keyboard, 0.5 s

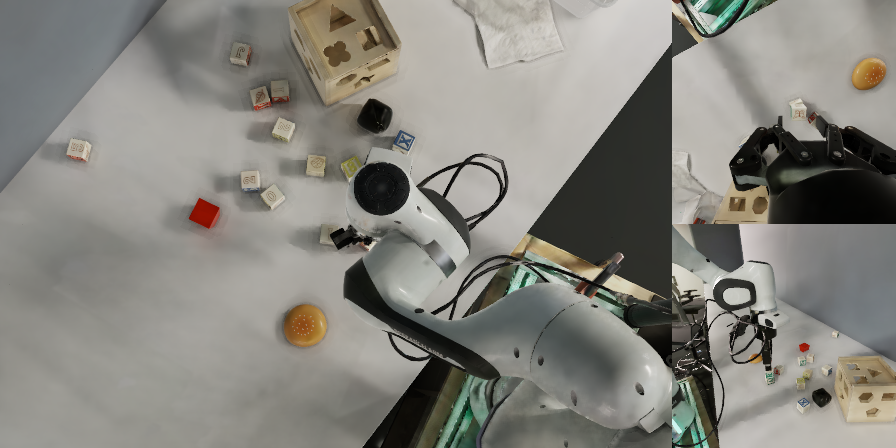R 58 1384 210, 0 100 0, -86 0 -50, 62. Camera 1480, 0 99 15, 100 0 0

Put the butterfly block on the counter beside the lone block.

> f25 s3 q1
